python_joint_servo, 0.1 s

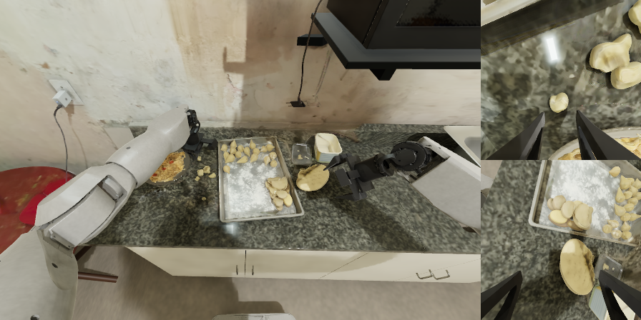R joints -15 -62 24 117 6 -11 69, 491 -231 173, 20 49 -85, 89 26 36, 89. L joints 58 31 -64 -54 -27 4 81, 740 258 34, 0 0 -100, -97 26 0, 36. Torso joints -81. Base. Head 0 50. Camera 163 62 691, 64 0 -77, -1 -100 -1
right.servo_j([-0.270, -1.081, 0.426, 2.041, 0.104, -0.195, 1.200])
right.gripper.move(0.089)
left.servo_j([1.015, 0.536, -1.113, -0.940, -0.464, 0.070, 1.405])
left.gripper.move(0.036)
torso.move(-0.081)
base.move(0.000, 0.000, 0.000)
head.move(0.000, 0.875)

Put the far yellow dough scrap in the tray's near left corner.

left.servo_j([1.015, 0.533, -1.113, -0.931, -0.464, 0.066, 1.399])
head.move(0.000, 0.877)
